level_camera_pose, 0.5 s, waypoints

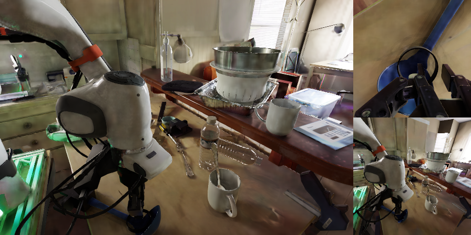R -91 431 332, -1 100 0, -10 0 99, 28. Camera 474, 1 45 89, 100 -1 0
R477608333499600500490500599028

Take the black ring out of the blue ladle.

R476611335499600500489500599028
